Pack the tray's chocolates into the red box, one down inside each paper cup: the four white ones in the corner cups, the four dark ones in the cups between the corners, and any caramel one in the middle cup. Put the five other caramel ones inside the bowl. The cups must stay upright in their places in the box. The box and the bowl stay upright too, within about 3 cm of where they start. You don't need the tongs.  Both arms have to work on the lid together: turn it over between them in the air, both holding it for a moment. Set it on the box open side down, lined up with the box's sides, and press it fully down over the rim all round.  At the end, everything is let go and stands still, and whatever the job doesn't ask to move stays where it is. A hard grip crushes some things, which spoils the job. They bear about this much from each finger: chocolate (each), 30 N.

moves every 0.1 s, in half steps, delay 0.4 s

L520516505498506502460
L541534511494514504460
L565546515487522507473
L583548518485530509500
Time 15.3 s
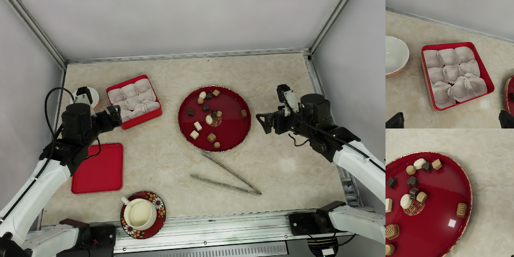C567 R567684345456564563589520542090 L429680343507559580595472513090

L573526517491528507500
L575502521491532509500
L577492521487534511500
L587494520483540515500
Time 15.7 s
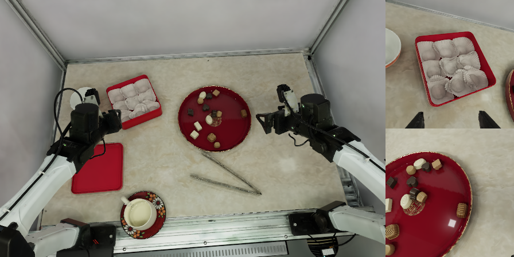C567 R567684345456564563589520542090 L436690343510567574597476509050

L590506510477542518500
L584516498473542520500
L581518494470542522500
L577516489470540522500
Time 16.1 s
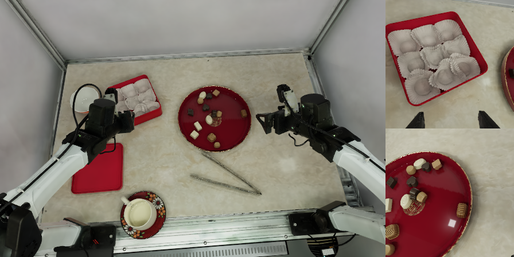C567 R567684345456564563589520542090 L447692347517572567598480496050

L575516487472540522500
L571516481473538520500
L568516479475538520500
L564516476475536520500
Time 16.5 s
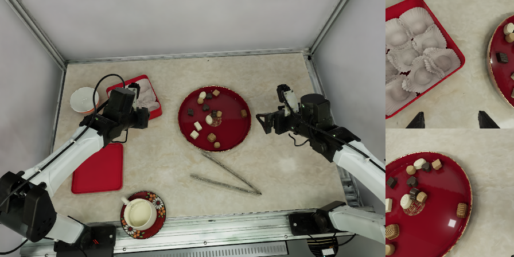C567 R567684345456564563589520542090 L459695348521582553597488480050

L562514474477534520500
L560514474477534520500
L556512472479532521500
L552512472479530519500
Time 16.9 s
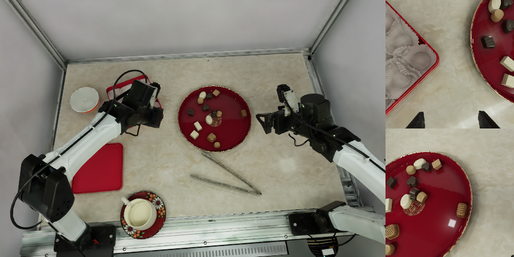C567 R567684345456564563589520542090 L470698348521589539594493465050

L548514471479528519500
L546516471481528519500
L546518471481526517500
L550528467481528517500
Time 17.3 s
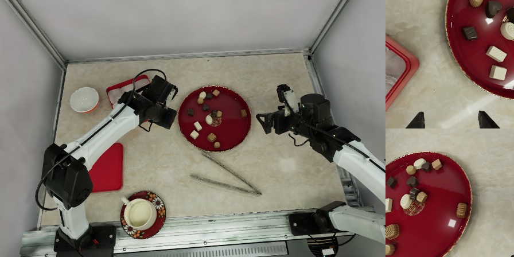C567 R567684345456564563589520542090 L480700346518594529588498453050

L552532466483526515500
L540526469485522511500
L532526468489518509500
L526520474494514506500
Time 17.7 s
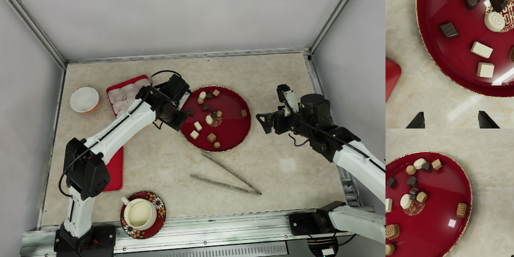C567 R567684345456564563589520542090 L488703345514597520582500443050

L525516482496512502500
L527516486498510502500
L525516490498510500500
L524512494500508500500
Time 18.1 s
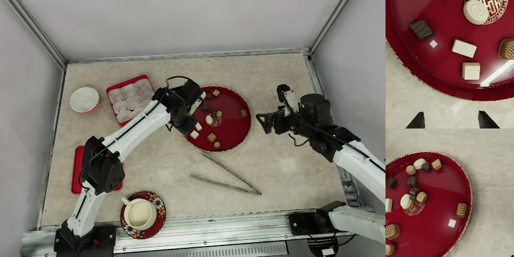C567 R567684345456564563589520542090 L494708341511598514577501436050

L524506496500508498500
L524506498500508498500
L526506498502508498500
L524504498502508498500
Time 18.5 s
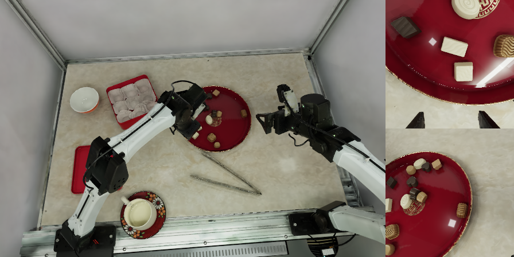C567 R567684345456564563589520542090 L496712339509599512575501434050

L520500497502506498500
L516498499502506498500
L512496501
L512496503
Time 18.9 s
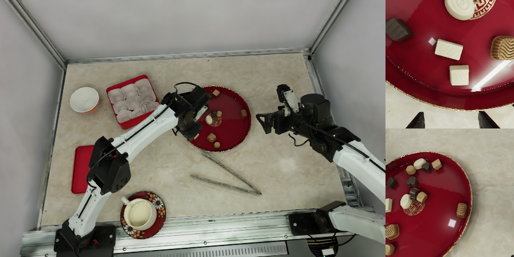C567 R567684345456564563589520542090 L498713339509599511574501433050

L510496501
L510496501
L508496501
L508496501
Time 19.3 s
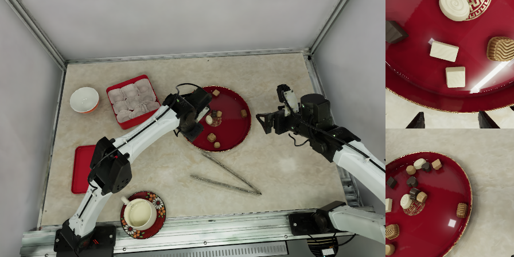C567 R567684345456564563589520542090 L499714338510599512574501433050

L504498498
hold
L496502496
L496502498
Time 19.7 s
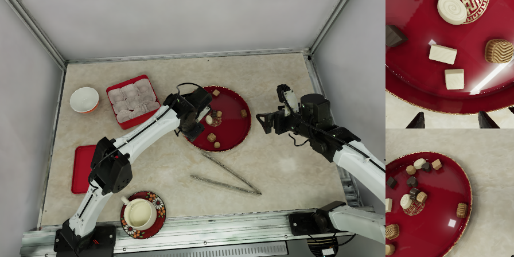C567 R567685345456564563589520542090 L500713339511599513573501431050

L496502496
L496502498
L496502498
L496502498
L496502498
L496502498
L496502498
L496502498
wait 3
L502524502
L508542503
L510548505
L515552511
L517546513
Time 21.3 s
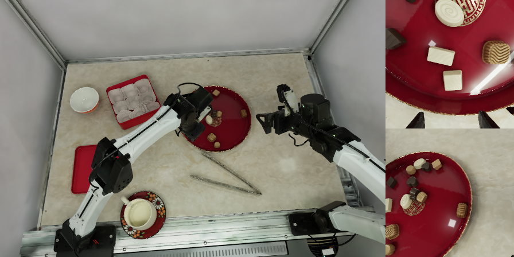C567 R567685345456564563589520542090 L501713338511599512572501431050

L519540515502498496500
L519532513
L517528511
L517522513504498494500
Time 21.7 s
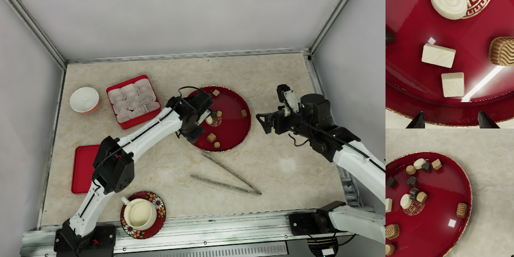C567 R567685345456564563589520542090 L500720338509599510572501431050

L517512511504498494500
L515514511504498494500
L513518509
L513522509
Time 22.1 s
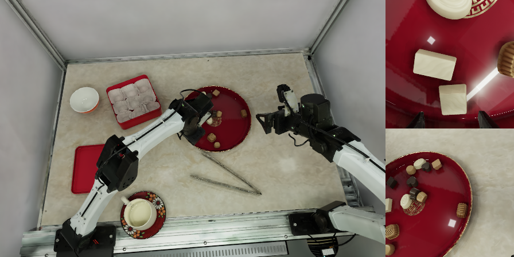C567 R567685345456564563589520542090 L501724339509599510572501431050

L510520507
L510516505
L508510505502498498495
L510508507502498498495
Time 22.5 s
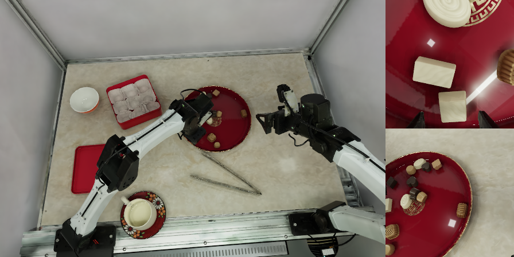C567 R567685345456564563589520542090 L502725340510599511572500431050

L510508505502498498494
L510508507502498498494
L510504507502498498494
L508502507502498498494
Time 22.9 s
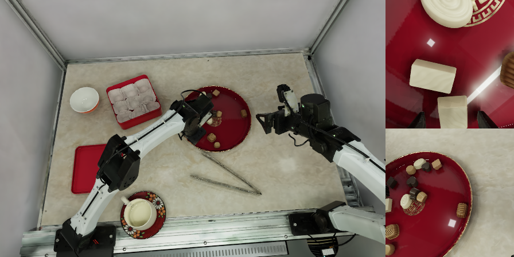C567 R567685345456564563589520542090 L502726340510599511572500431045

L506502506502498498494
L506502506502500498494
L504502504502500500494
L504502502502500500494
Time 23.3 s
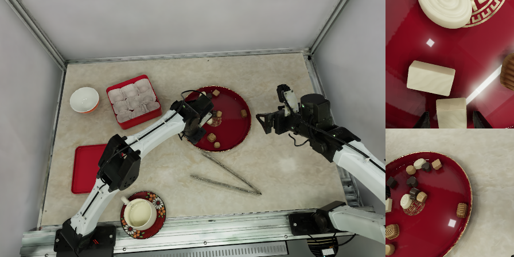C567 R567685345456564563589520542090 L503727340510599510572500431038

L502502502502500500494
L502502502500500500494
L500502500500500500494
L500502500500500500495
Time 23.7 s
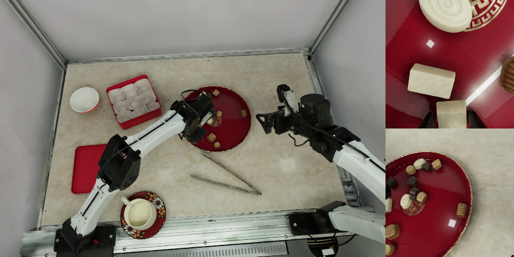C567 R567685345456564563589520542090 L503727340511599511573500431030

L500502498500500502495
L498502500500500502507
L500502500
L498502498
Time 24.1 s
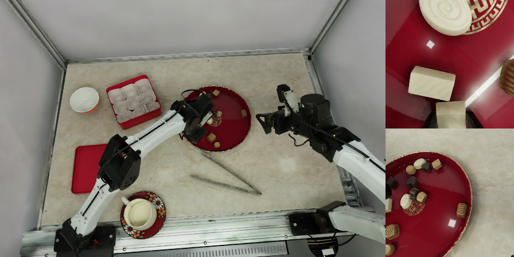C567 R567685345456564563589520542090 L503727341511599511573500431027

hold
L498502496
L498502496
L498502496
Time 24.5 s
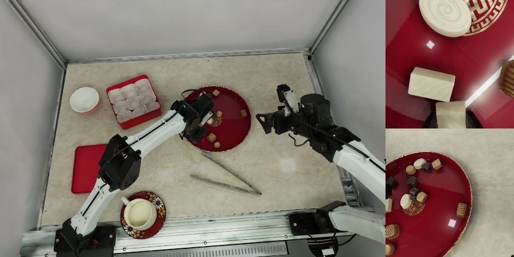C567 R567685345456564563589520542090 L504727341511599512572500431027

L498502496
L498502498
L498502498
L498502498
L498502496
L498502498
L498502498
L498502498
L498502498
L498502498
L498502498
L498502498
L498502498
L498502498
hold
L498502498
hold
L498478498
L496452496
L488416501500496500500
L481382511502494496500
L460364533508482495500
L433364545508472495500
L409382548508460497500
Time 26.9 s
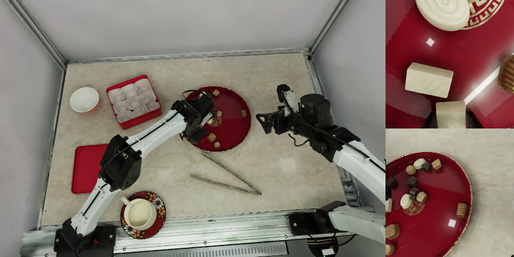C567 R567685345456564563589520542090 L502726338508599508572500431027

L396384555512452497500
L416390550517458493500
L425388545521456491500
L427396541523454492500
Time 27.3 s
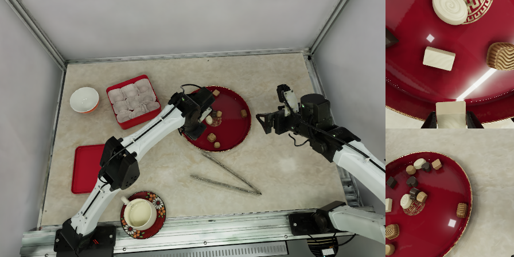C567 R567685345456564563589520542090 L498716340506600506577500436027

L415406542522448494500
L407410548522444496500
L402414551524440496500
L402414549524440496500
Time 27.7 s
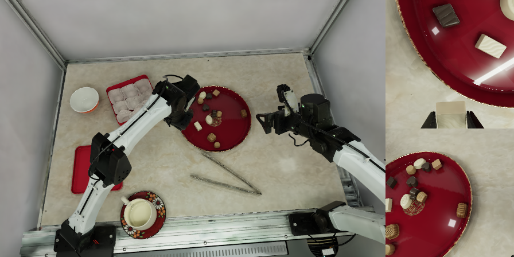C567 R567685345456564563589520542090 L487709345502600509588502453027

L403420539522440498500
L405420536522440498500
L428426529520456497500
L428430523520458497500
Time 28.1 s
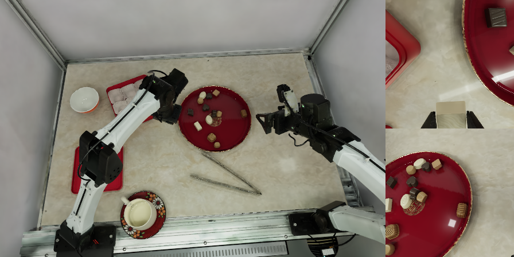C567 R567685345456564563589520542090 L475706349497599511597506476027

L434434522520462497500
L433434519518462497500
L446432522520470497500
L448432523520472497500
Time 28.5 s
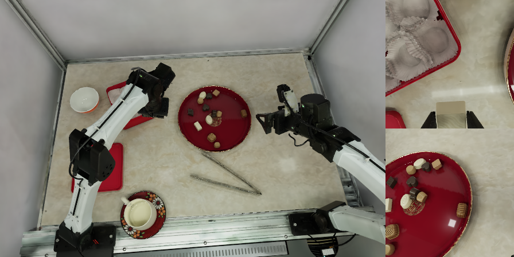C567 R567685345456564563589520542090 L465704352492599511600508498027

L455434519520476497500
L455434517520478497500
L455434517518478497500
L453434517518480499500
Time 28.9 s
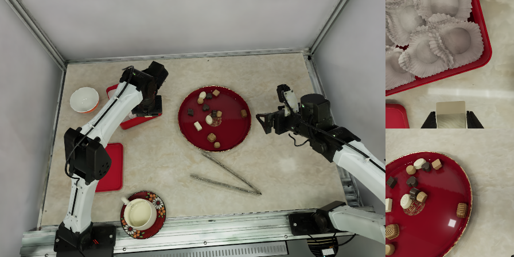C567 R567685345456564563589520542090 L459704352489599510599510511027

L455434517518480499500
L457434519520480499500
L463434519520484497500
L467434520520486497500
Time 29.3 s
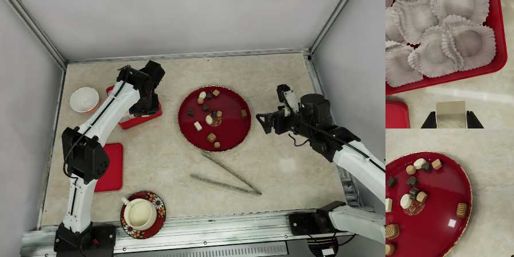C567 R567685345456564563589520542090 L456704352487599509598511519027

L473434518520490497500
L475434518520492497500
L477434518520494497500
L479434519520494497500
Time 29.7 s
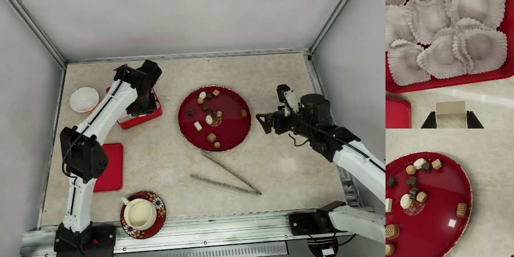C567 R567685345456564563589520542090 L454704353486599508596512524027

L481438517520494497500
L485446513516496497500
L493464508510498497500
L502488504
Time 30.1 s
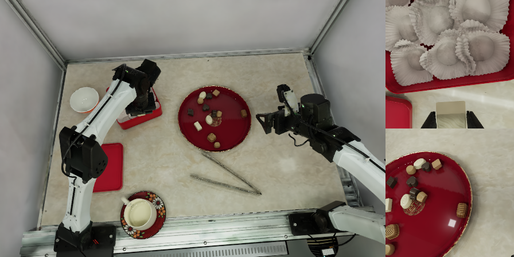C567 R567685345456564563589520542090 L452703353486598510596511526027

L504508502
L506512502
L506512502
L504512502
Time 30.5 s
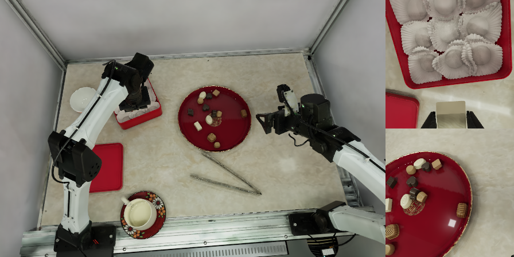C567 R567685345456564563589520542090 L450695354487598517596508528027

L504512502
L504510502
L504512502
L504510500
L504510500
L504510500
L504508500
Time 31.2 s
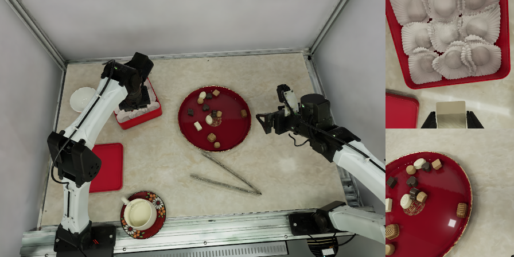C567 R567685345456564563589520542090 L450695355487598517596508528027

L502504500
hold
L502496500
L502496500
L502496500
L480512501500492500500
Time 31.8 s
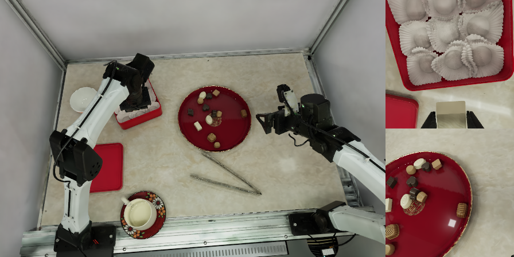C567 R567685345456564563589520542090 L450697355486598516595509528027

L458526503496482502500
L428534503492472503500
L404532499487462507500
L412530496487466507500
L433554487479474509500
L453572483473482510500
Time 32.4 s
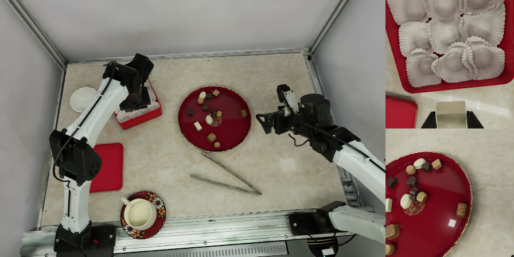C567 R567685345456564563589520542090 L447698356486598515594509533027

L471586480475488510500
L483582483481494509500
L483554485490494505500
L485544489494496504500
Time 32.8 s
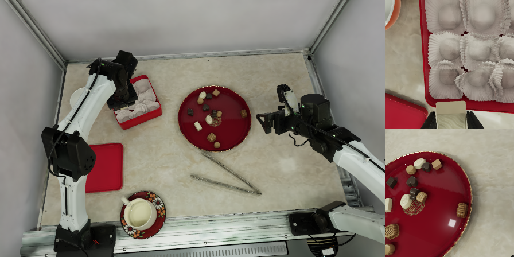C567 R567685345456564563589520542090 L436703358483598508588511546027

L486542493496496504500
L487546491496496504500
L487544489496496504500
L487538489494496504500
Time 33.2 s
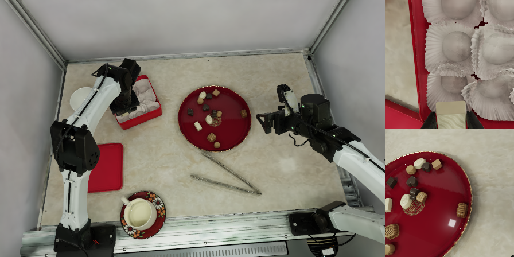C567 R567685345456564563589520542090 L435712356481598501587516546027

L489532491496498504500
L488530495496498504500
L489532491494498506500
L489534491492498505500
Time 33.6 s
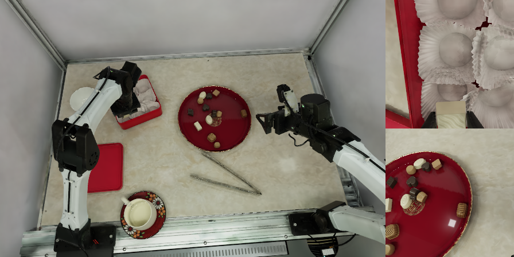C567 R567685345456564563589520542090 L435716357481598502587516547027

L491536489492498505500
L491530491492498505500
L491522491494498504500
L491514491496498504500
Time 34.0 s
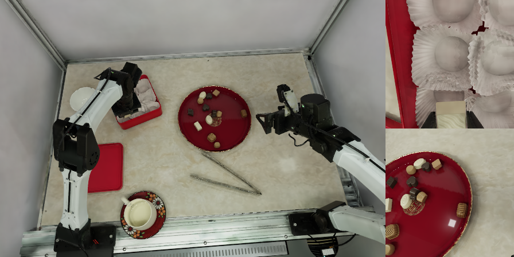C567 R567685345456564563589520542090 L436718358481598503587515547027

L491510491496498504514
L491508491496498504508
L491508489496498504505
L491508489496498504500
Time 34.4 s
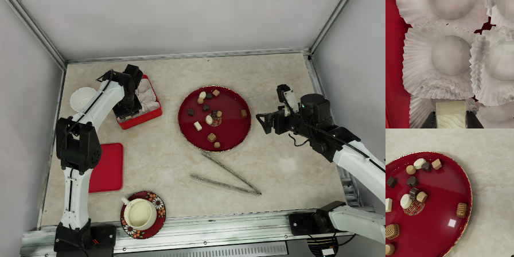C567 R567685345456564563589520542090 L436721358481598501587516547027

L491508489496498504500
L491508489496498504500
L491506491
L492504495
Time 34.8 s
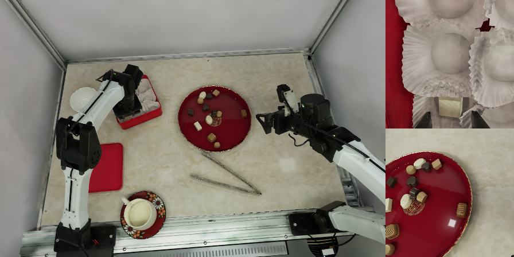C567 R567685345456564563589520542090 L436721358481598501587516547036

L494502498
L496502500
hold
hold
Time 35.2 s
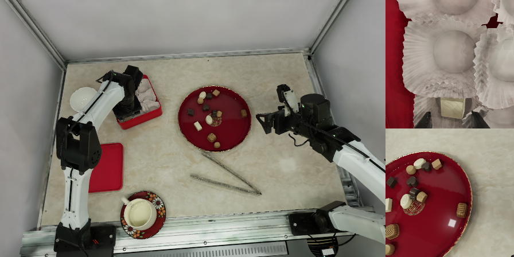C567 R567685345456564563589520542090 L435722357480598500586517547036

hold
hold
L498486498
L497470492
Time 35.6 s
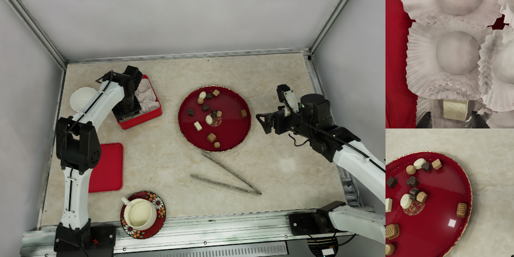C567 R567685345456564563589520542090 L434722357479598500586518548036

L497438492
L497406492
L500368498510502497500
L506342504520502495500
L532362504524508496507
L557378510530514494507
L573400515532518494506
L595424515530522494500
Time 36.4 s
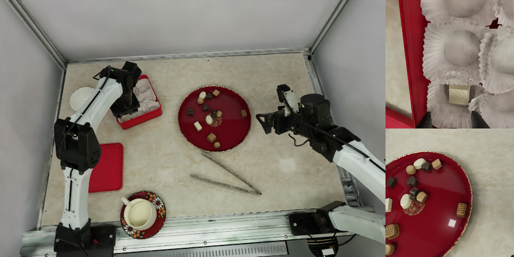C567 R567685345456564563589520542090 L434713357479598500586518548036

L605436519528524494500
L602440527530524494500
L604446531530524494500
L602462529528524496500
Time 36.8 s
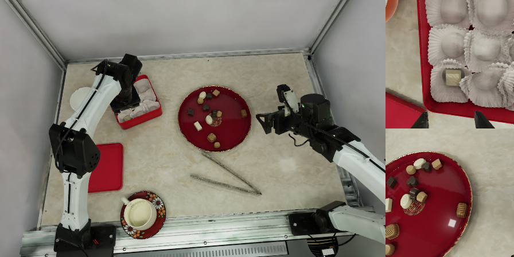C567 R567685345456564563589520542090 L440704357480598508589515544043

L601478525524524498500
L605488521522524498500
L607488519524524496500
L605484519524524494500
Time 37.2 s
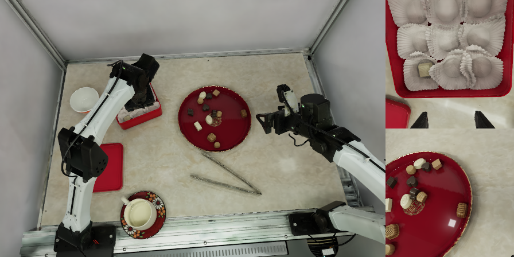C567 R567685345456564563589520542090 L454698359483596520593509535043

L607482515526524494500
L609486516529526492500
L607488515529526492500
L605504513525524492500
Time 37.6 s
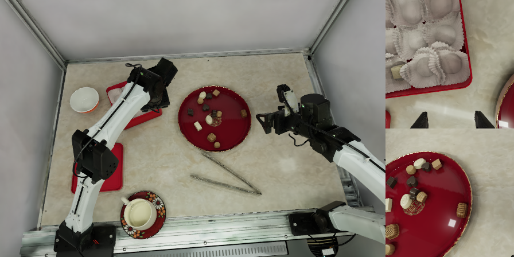C567 R567685345456564563589520542090 L468700359485595528596508526043

L598518509521522493500
L590530506516520495500
L568528505512516497500
L558524506510514497500
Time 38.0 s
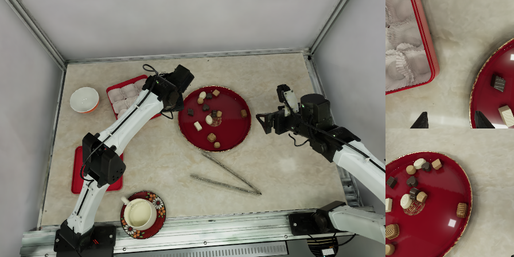C567 R567685345456564563589520542090 L482701360491592538599503516043

L550518505510512497500
L546516507510512497500
L544518503508512497500
L542516501508512497500
